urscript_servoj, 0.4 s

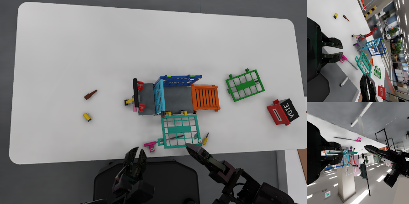R joints -3 -63 74 -118 52 16 -32, 266 -64 95, 65 74 -15, 22 1 98, 8. L joints -11 67 -82 -136 37 14 53, 251 106 55, 73 -31 -61, -51 -84 -19, 16. Camera 300 194 843, 15 -18 -97, -3 -98 18
servoj([-0.0570, -1.1039, 1.2931, -2.0521, 0.9022, 0.2821, -0.5598]) # right
rq_move(234) # right
servoj([-0.1975, 1.1609, -1.4232, -2.3767, 0.6495, 0.2374, 0.9168]) # left
rq_move(213) # left

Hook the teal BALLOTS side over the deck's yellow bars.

servoj([-0.0741, -1.0872, 1.2870, -2.0351, 0.8955, 0.2714, -0.5490]) # right
rq_move(255) # right
